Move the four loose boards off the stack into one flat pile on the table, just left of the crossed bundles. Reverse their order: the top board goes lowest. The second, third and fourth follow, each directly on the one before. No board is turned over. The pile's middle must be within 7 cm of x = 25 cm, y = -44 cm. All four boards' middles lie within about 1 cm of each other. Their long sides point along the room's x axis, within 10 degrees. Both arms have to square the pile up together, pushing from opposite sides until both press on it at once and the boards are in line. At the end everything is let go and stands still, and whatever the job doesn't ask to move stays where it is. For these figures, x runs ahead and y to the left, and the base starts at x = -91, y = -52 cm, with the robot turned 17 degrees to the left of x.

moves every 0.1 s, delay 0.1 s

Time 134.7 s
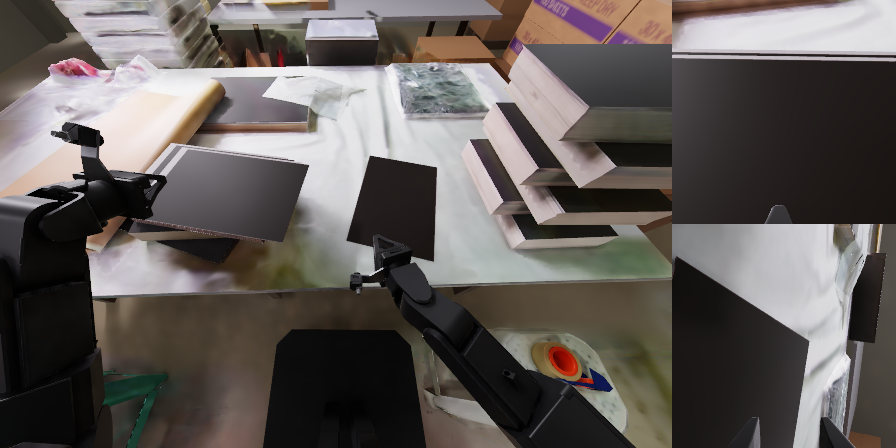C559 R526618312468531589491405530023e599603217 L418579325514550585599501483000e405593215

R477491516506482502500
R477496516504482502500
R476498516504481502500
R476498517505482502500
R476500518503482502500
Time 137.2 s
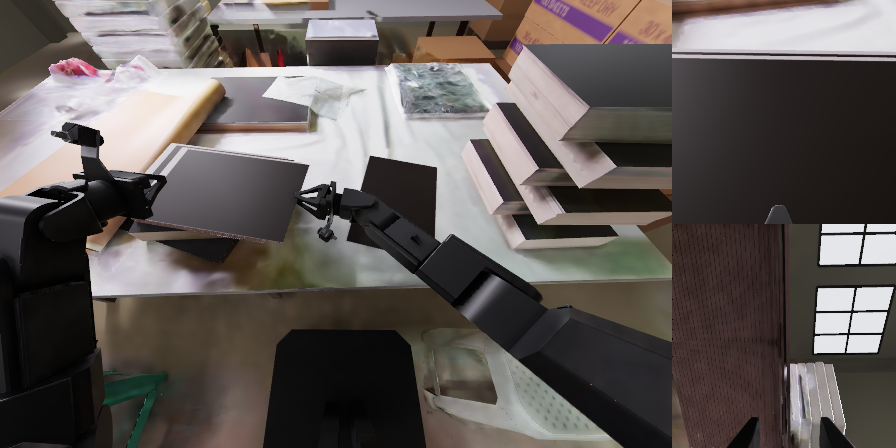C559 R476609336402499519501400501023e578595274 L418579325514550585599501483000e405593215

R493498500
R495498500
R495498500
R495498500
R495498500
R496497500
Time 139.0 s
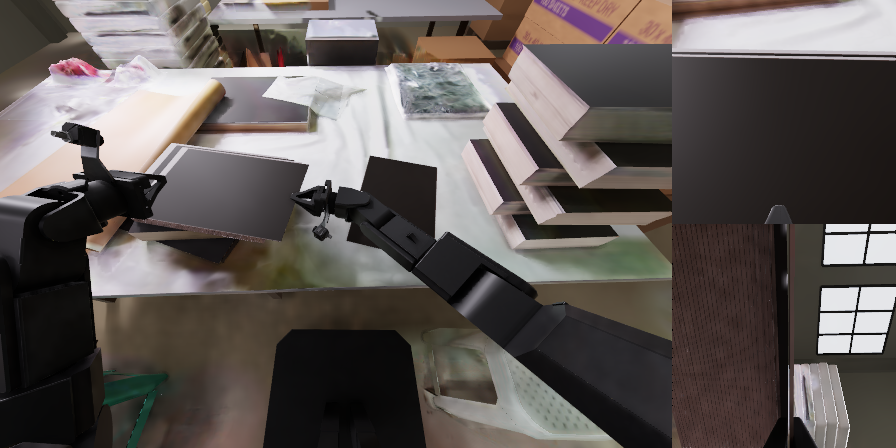C559 R473608336402501520499400502002e578595274 L418579325514550585599501483000e405593215

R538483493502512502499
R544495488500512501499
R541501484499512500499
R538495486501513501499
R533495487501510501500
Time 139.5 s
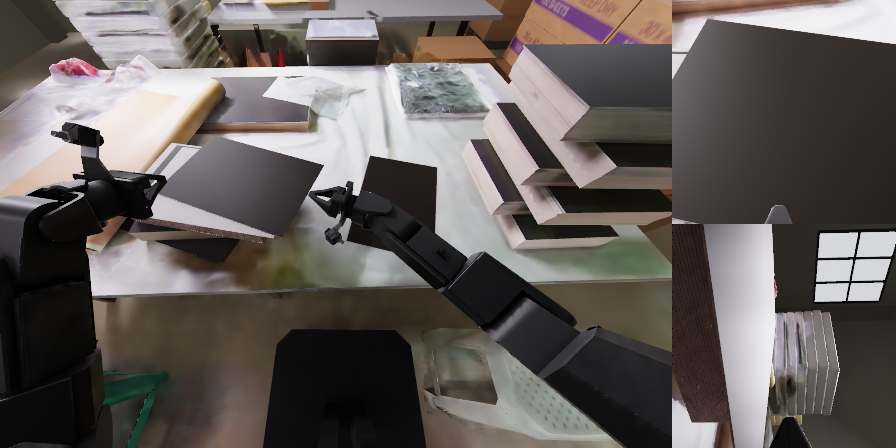C559 R488602334408500540501400501000e590598264 L418579325514550585599501483000e405593215

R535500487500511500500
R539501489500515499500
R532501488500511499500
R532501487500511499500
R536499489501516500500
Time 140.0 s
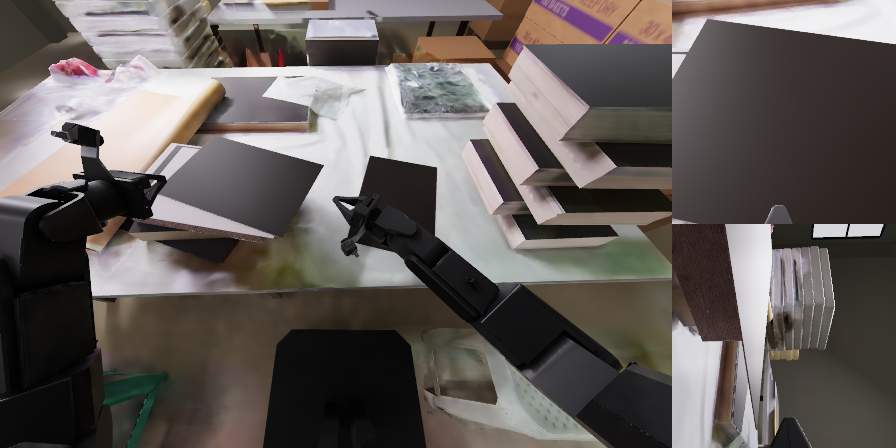C559 R503601331419499559501400501000e599599250 L418579325514550585599501483000e405593215

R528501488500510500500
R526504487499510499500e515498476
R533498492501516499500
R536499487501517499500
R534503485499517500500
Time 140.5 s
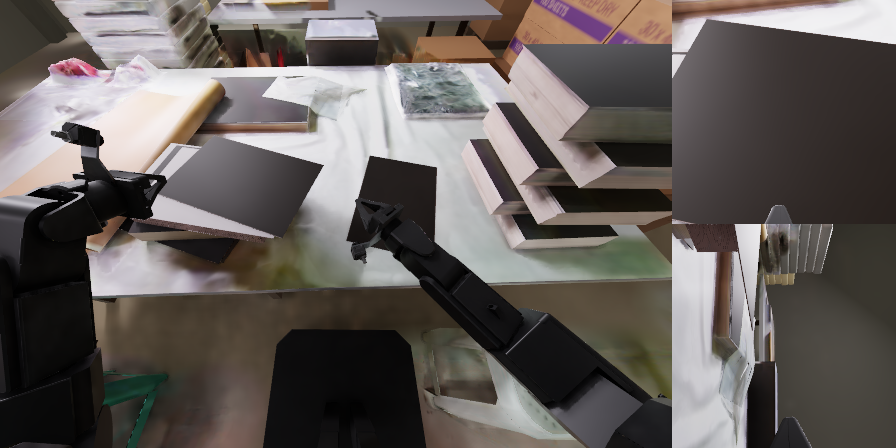C559 R517601328438499579501400500000e603600238 L418579325514550585599501483000e405593215

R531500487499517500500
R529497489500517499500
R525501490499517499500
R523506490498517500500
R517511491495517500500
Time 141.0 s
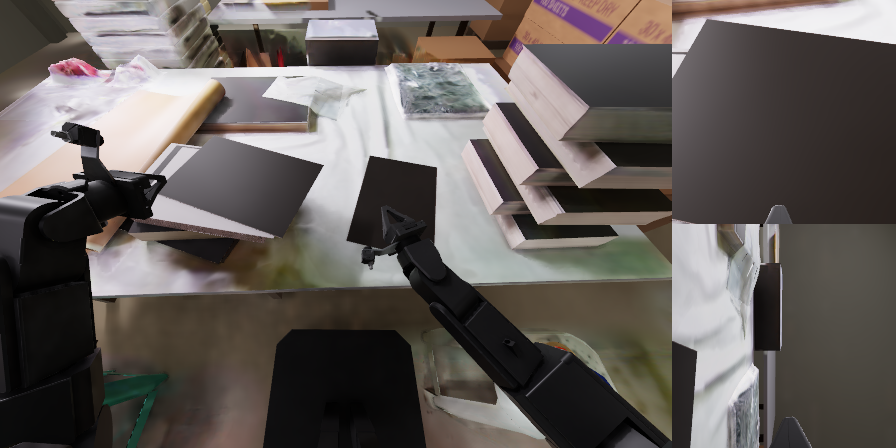C559 R532603324467501594499400501000e603601224 L418579325514550585599501483000e405593215

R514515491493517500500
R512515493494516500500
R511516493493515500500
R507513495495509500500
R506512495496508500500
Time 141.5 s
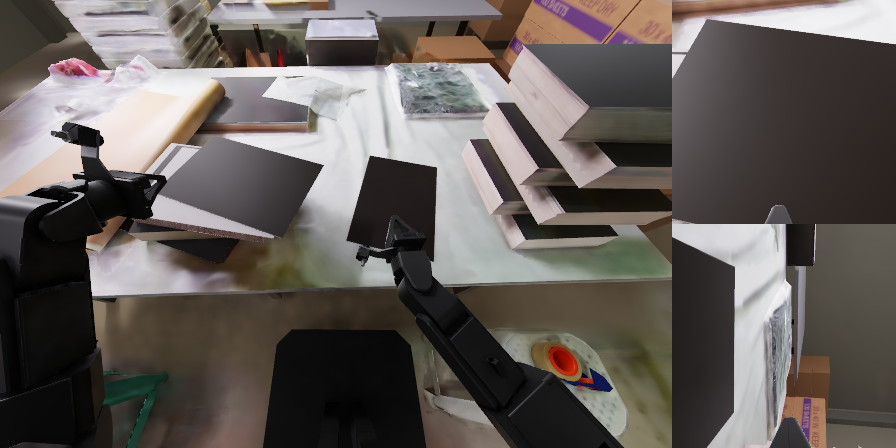C559 R538610322495512599500401512000e594605217 L418579325514550585599501483000e405593215

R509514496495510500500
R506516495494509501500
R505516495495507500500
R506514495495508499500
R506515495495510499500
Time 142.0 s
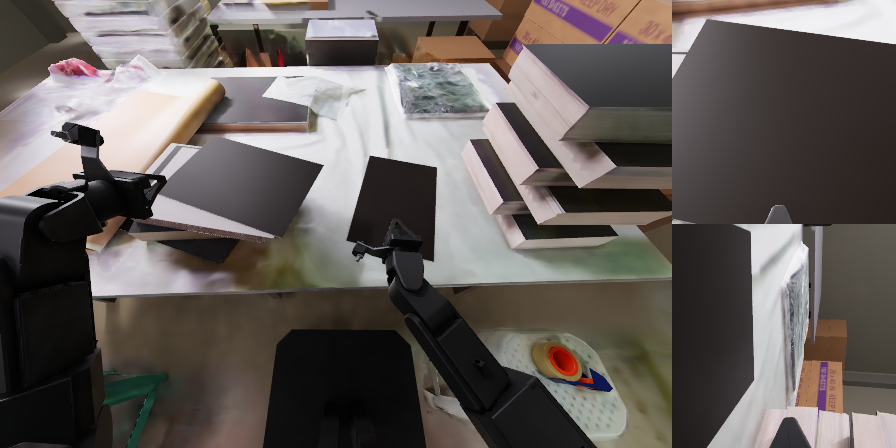C559 R541613322509517598503401517000e587607215 L418579325514550585599501483000e405593215

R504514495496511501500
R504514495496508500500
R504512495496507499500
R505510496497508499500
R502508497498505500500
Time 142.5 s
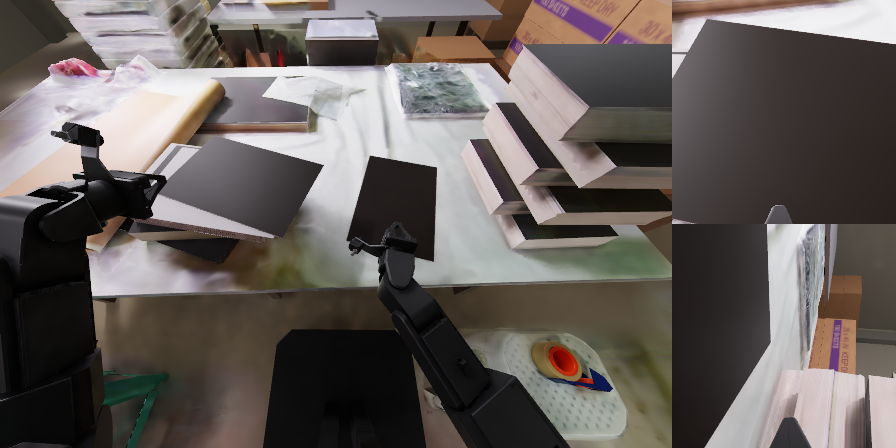C559 R542616321524521595506402520000e579609215 L418579325514550585599501483000e405593215

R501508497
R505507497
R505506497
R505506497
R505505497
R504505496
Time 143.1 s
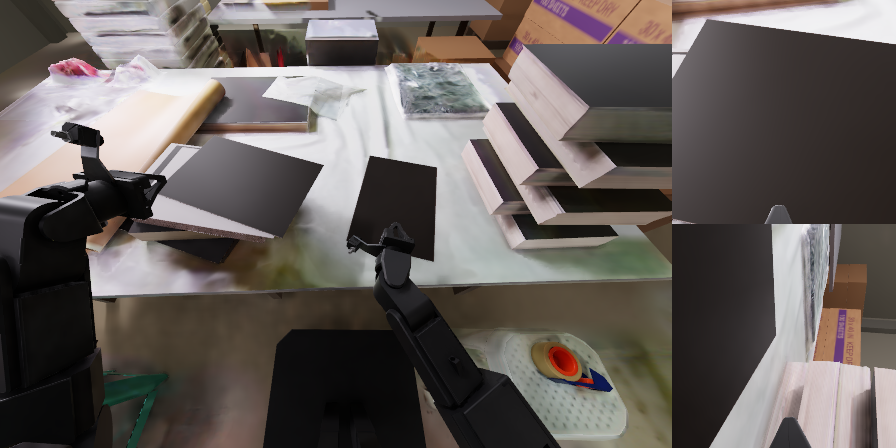C559 R542617321526522594507402521000e577610214 L418579325514550585599501483000e405593215

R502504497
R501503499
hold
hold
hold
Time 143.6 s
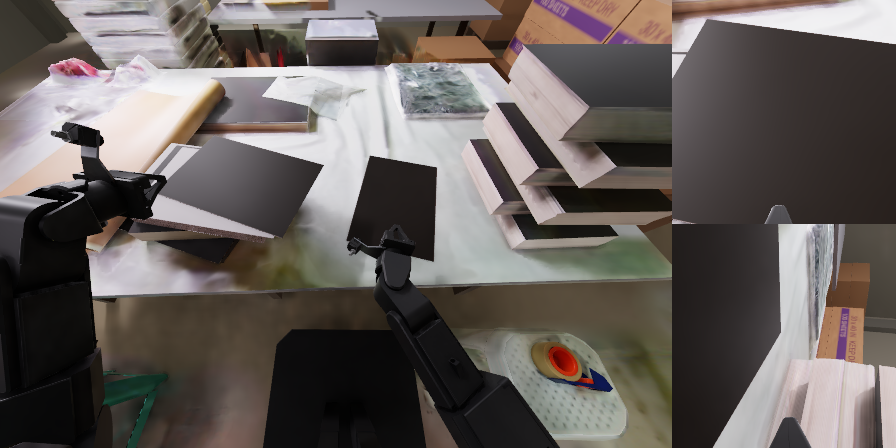C559 R542618321527523594507403522000e577610214 L418579325514550585599501483000e405593215

hold
R498498501501496500514
R495496502502492500506
R492493502503486499507
R488491503503482500500
R485486505504480501509
R483483507506480501506
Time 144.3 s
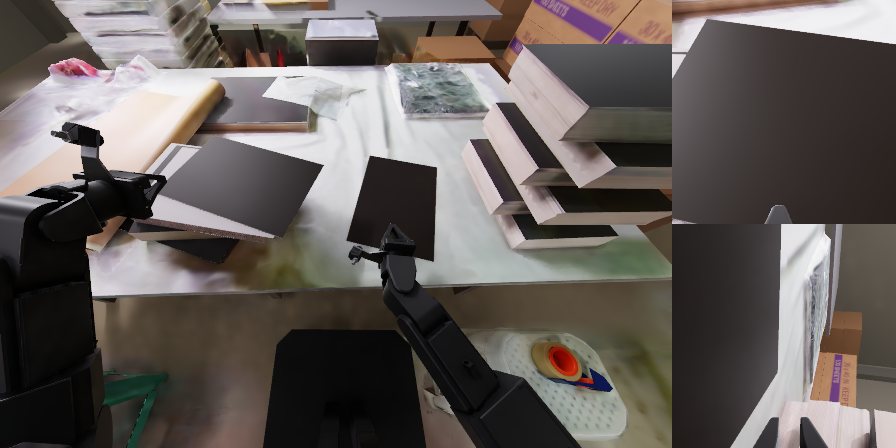C559 R538619321507522597502402522009e585608215 L418579325514550585599501483000e405593215

R481482509506481501509
R479486507505481501507
R477486507505481501508
R478490507504481501505
R478492508504481501500
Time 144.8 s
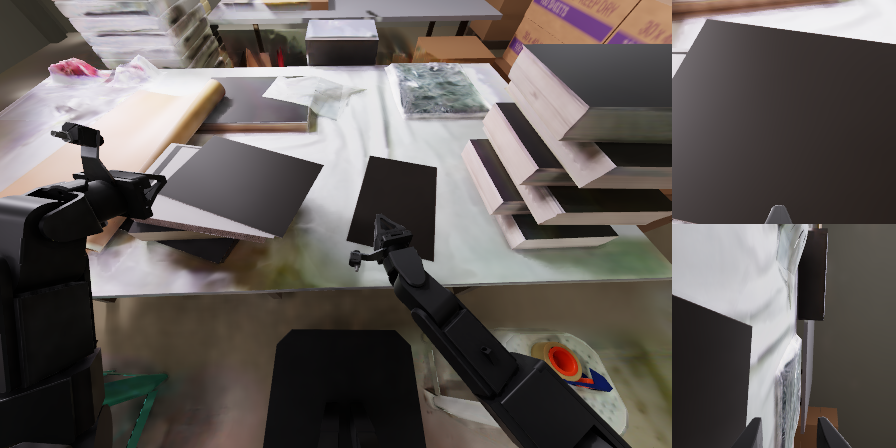C559 R528612324473513595498401513022e595605223 L418579325514550585599501483000e405593215

R478497508503481500500
R477498509503481501500
R476498509503481501500
R475499510503482500500
R475500510502482501500
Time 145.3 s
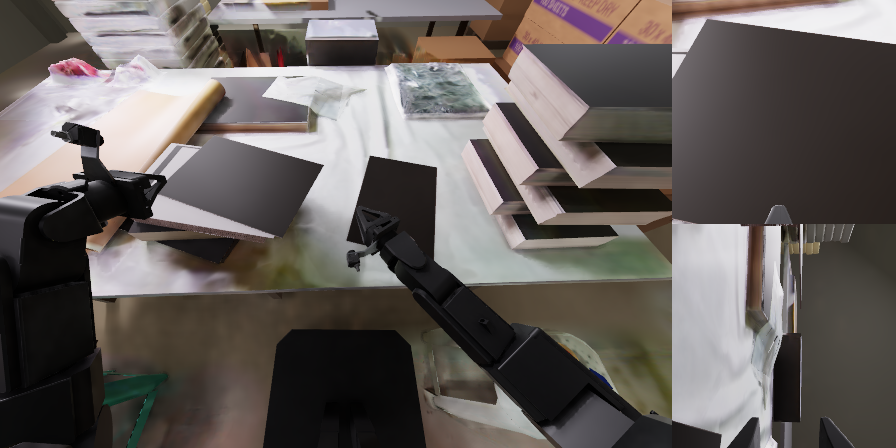C559 R515609327442506581498400505023e599602235 L418579325514550585599501483000e405593215

R475500510502482501500
R474501510502482501500
R471500511501482502500
R470500512501482502500
R465498512501481503500
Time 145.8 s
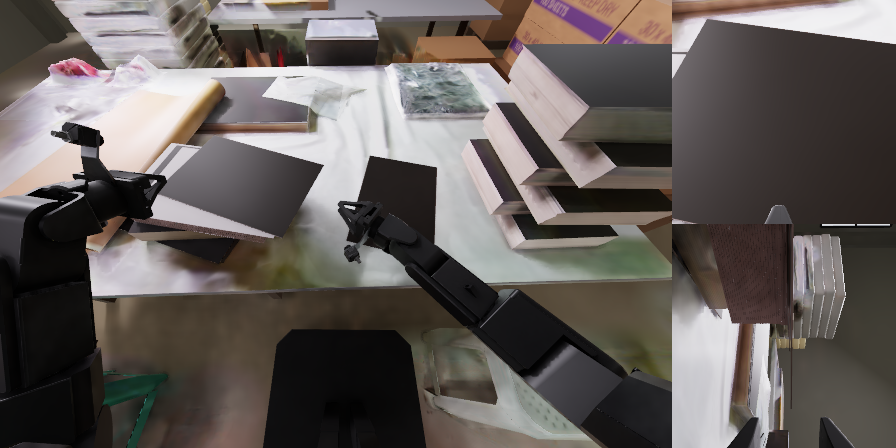C559 R503609331418501557499400501023e598600250 L418579325514550585599501483000e405593215

R464499512500481501500
R467501513499489500500
R471499512500496500500
R473499506499496501500
R477500504500496500500
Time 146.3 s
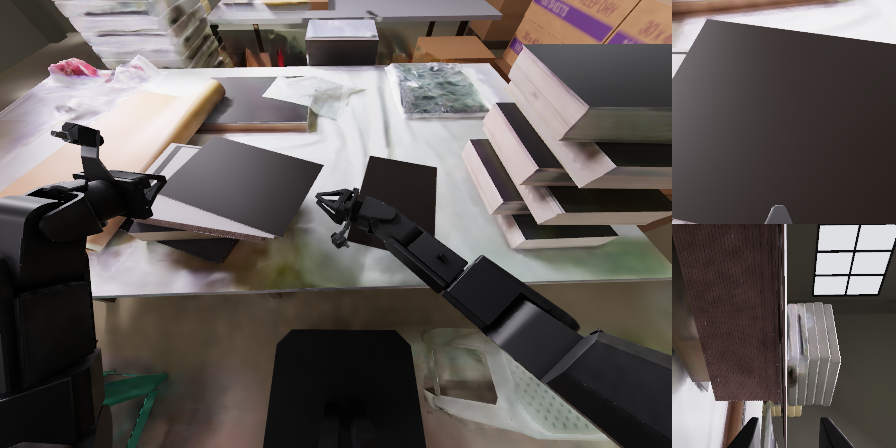C559 R489609336408500539500400501023e589598264 L418579325514550585599501483000e405593215

R482497506
R488497503
R488497501
R488497502
R486496503
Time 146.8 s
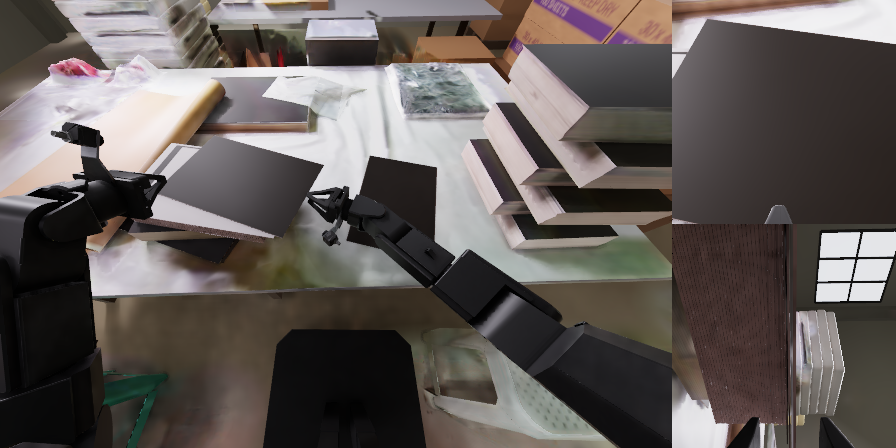C559 R484610338407500537500400501023e584598267 L418579325514550585599501483000e405593215

R486495503
R487496502
R487496502
R490496501
R492495501
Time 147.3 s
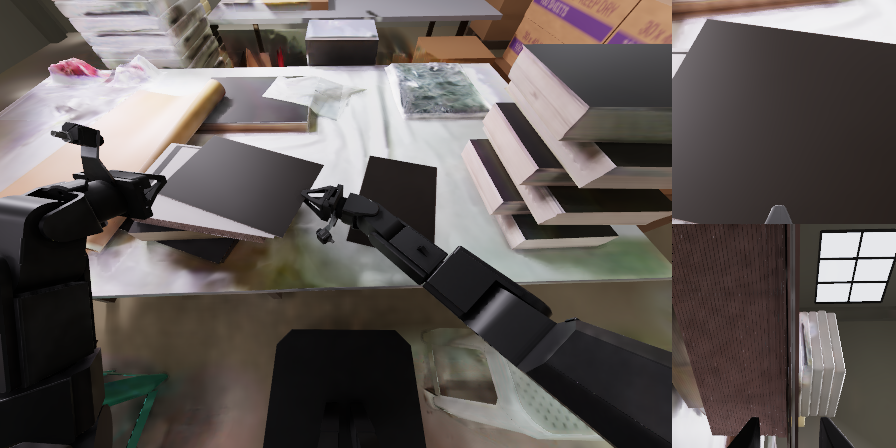C559 R481610339407500537500400501023e581598269 L418579325514550585599501483000e405593215

R494496500
R494496500
R494496500
R494496500
R495496500
R497498499
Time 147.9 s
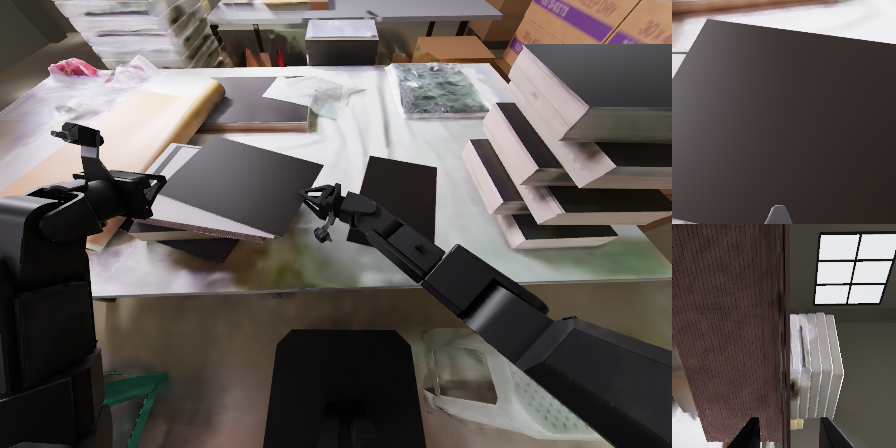C559 R479609339407500537500400500023e581598270 L418579325514550585599501483000e405593215

hold
hold
hold
R500500500500499500477
R500500500500499500477
R501500501500500500491
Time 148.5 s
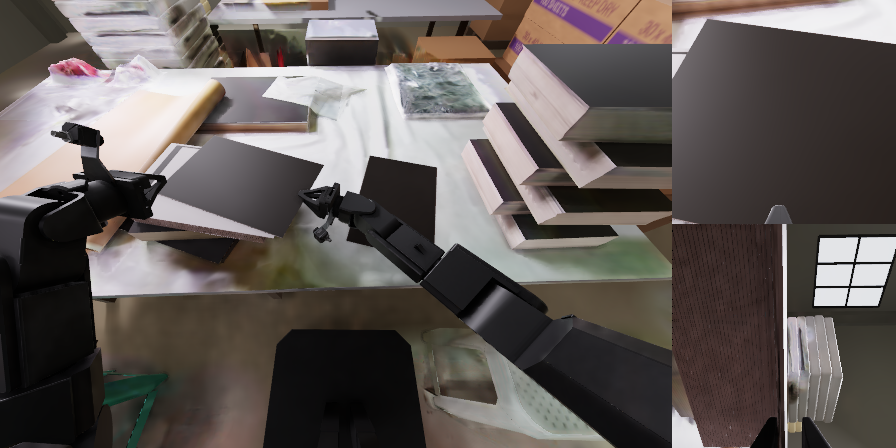C559 R479609339407500536500400500005e580598270 L418579325514550585599501483000e405593215

hold
hold
hold
R505489500500502500499
R509478498500503500499
R521476492501506502499
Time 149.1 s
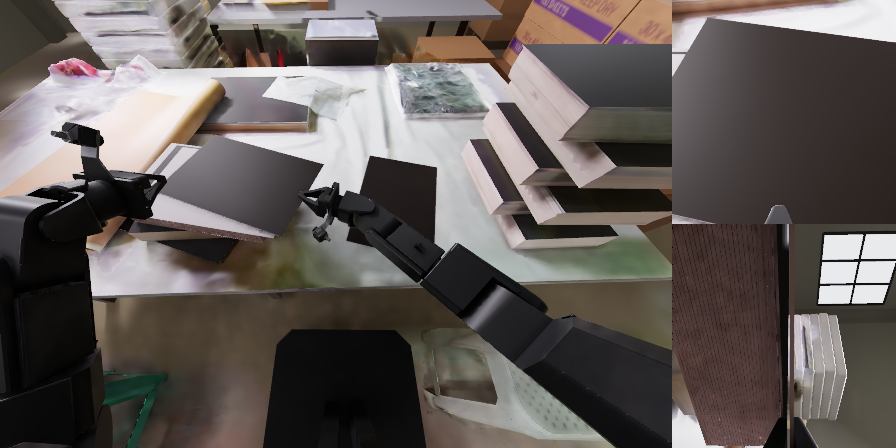C559 R478608339407502537499400502002e581598269 L418579325514550585599501483000e405593215

R537483490502511502499
R543494485500513501499
R526498485500507501499
R524494487501507501499
R531492491502512501499
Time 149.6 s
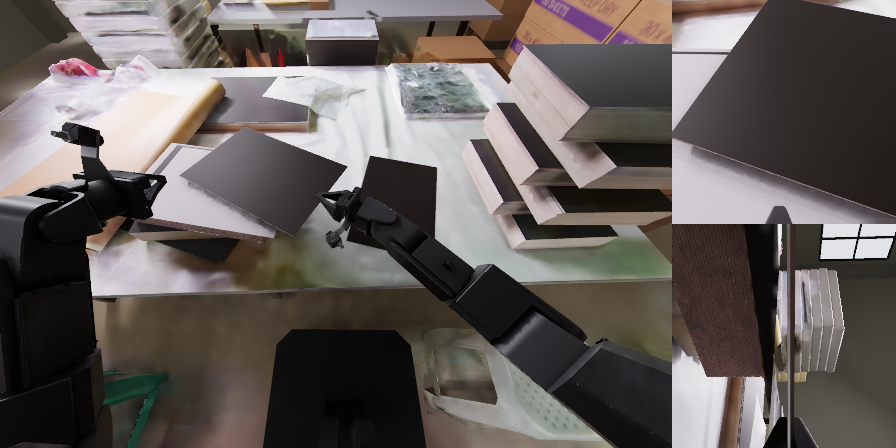C559 R492604335415502552499400502002e592599259 L418579325514550585599501483000e405593215

R536493486502512501499
R539501484500513500499
R539497485501515500499
R531493487501512501499
R531495486501513501499
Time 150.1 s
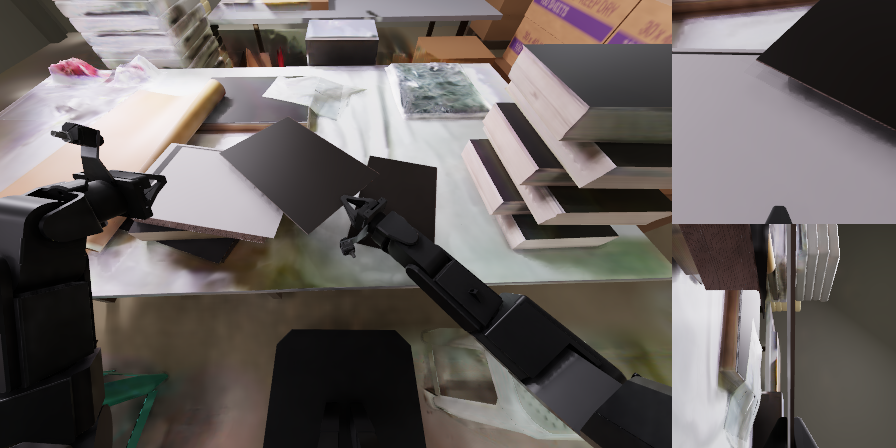C559 R508603331430501572500400502002e599601245 L418579325514550585599501483000e405593215

R536495487501517500499
R527496487501511500499
R525496488501511500499
R531494490502517500499
R533494487501519501499
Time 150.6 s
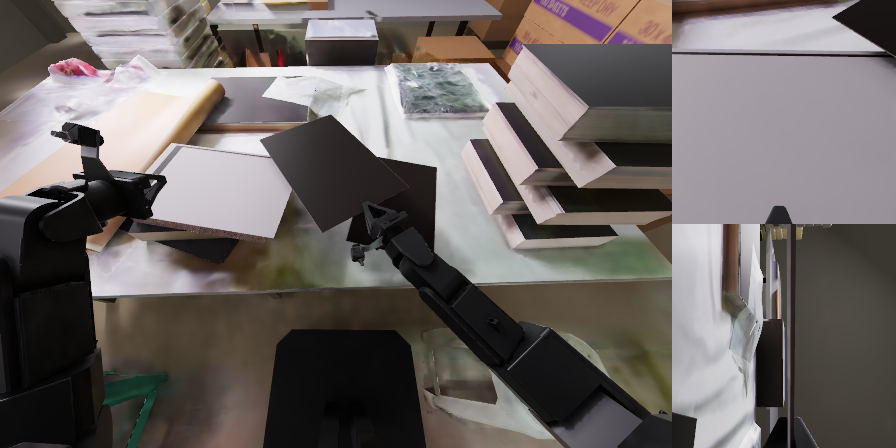C559 R522603328451501587500400501002e601602233 L418579325514550585599501483000e405593215

R528498485500518501499
R525496489501519501499
R520495491500519502499
R515505491496518502499e483508482
R514513491493517501499e482507484
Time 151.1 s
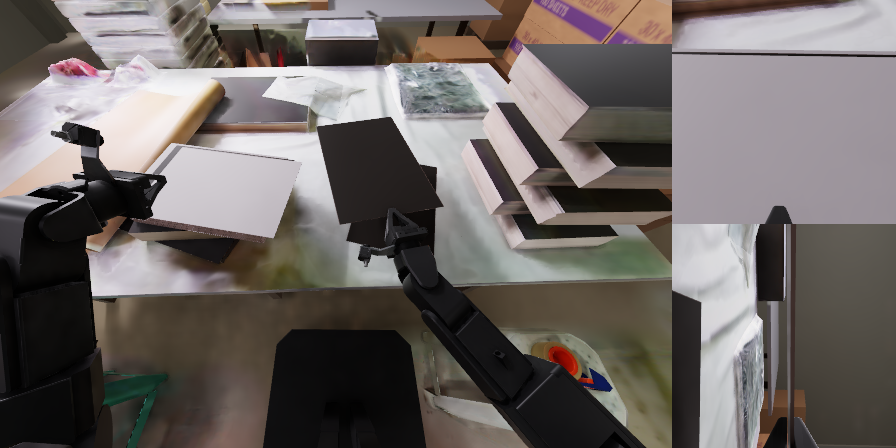C559 R536605323485503599499400503002e598604220 L418579325514550585599501483000e405593215

R510516493493514500499
R506515494493512501499
R505515496494510501499
R506511497496507501499
R505513497496507500499
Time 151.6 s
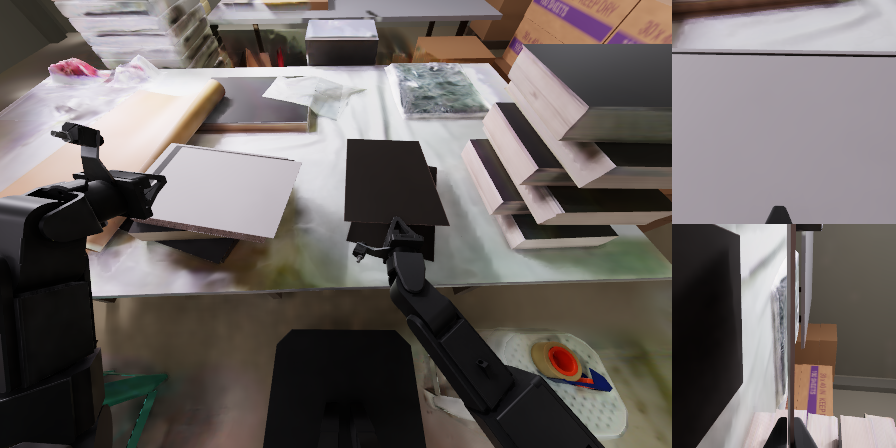C559 R540611322507514599502401514002e589607216 L418579325514550585599501483000e405593215

R505513497496508500499
R503512497496507501499
R503511496496506501499
R505511496496507500499
R504510497497506500499
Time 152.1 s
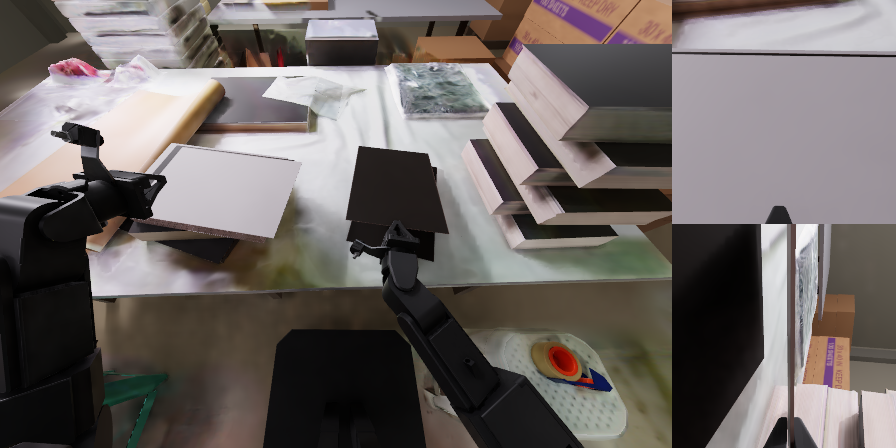C559 R541615321518519597504402519002e583608215 L418579325514550585599501483000e405593215

R503509497497506500499
R504508497498508500499
R502505497499506500499
R500504497
R503503497
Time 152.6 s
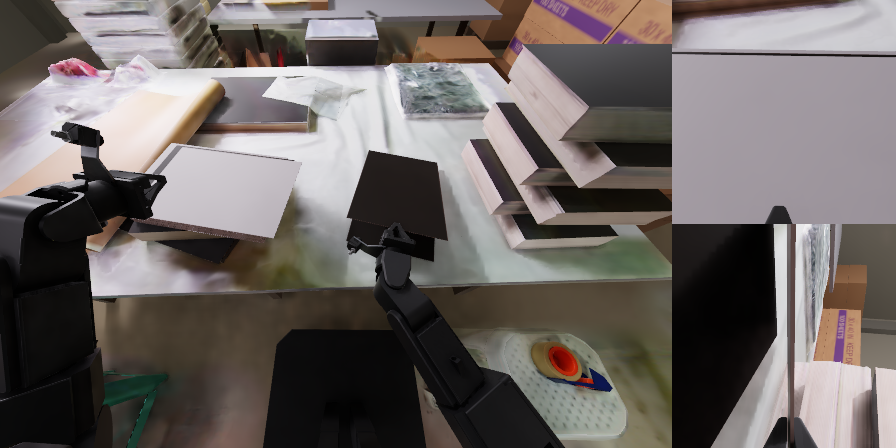C559 R542617321526522594507402521002e578610215 L418579325514550585599501483000e405593215

R503503497
R503503497
R503503497
R502502499
hold
hold
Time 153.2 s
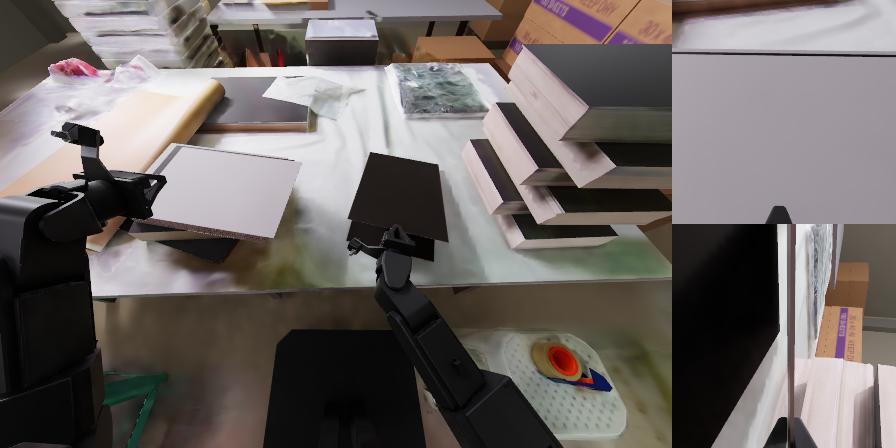C559 R542618320527522594507403522002e578610214 L418579325514550585599501483000e405593215

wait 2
R501505502
R501509504
R501511503
R500510502
R499511500497499501514
R499514498494499502511
